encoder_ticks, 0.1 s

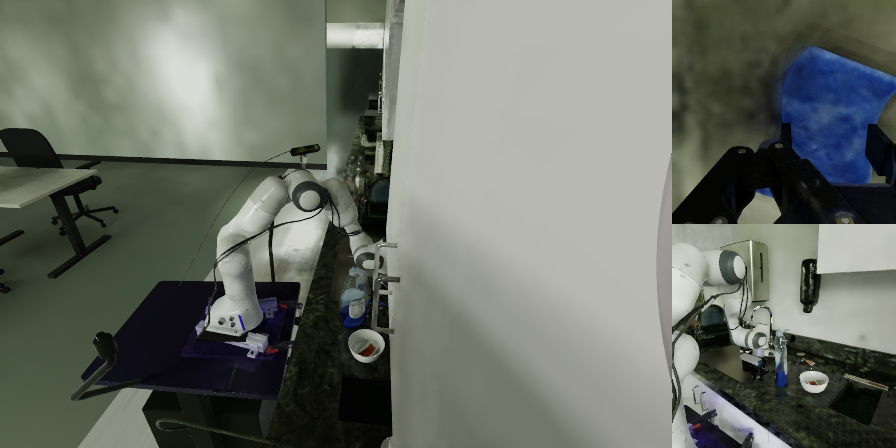R joints 18 39 -2 -116 9 146 13, 519 158 -124, -17 1 -99, 8 100 0, 55. Camera 388 -977 902, -2 88 -47, 100 3 0
2256,2490,2025,727,2146,3708,2199,55

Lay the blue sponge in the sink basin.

2255,2486,2025,724,2146,3702,2198,16
